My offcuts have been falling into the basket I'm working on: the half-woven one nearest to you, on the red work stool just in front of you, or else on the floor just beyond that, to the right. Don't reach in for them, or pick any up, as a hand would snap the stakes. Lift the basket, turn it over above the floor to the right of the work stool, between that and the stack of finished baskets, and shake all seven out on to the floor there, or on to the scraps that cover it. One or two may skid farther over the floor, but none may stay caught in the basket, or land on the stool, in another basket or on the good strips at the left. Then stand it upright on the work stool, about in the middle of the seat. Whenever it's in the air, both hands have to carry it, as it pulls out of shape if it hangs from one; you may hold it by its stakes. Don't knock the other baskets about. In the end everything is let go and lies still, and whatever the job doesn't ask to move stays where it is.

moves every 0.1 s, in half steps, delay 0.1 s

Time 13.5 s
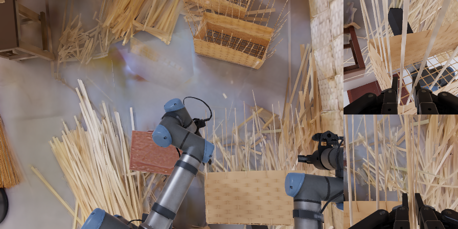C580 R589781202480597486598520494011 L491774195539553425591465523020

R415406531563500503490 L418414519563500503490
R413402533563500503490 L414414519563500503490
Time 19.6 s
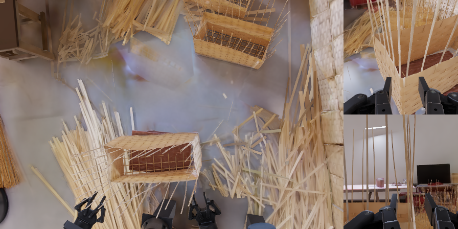C580 R484753169478471593597502524038 L377757163535548580592498461038

hold
hold
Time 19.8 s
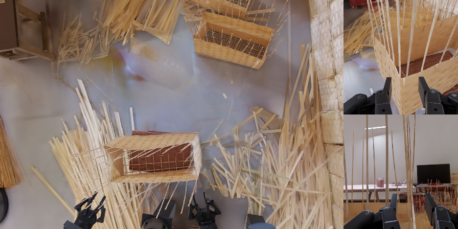C580 R484753169478471593597502524038 L377757163535548580592498461038

done
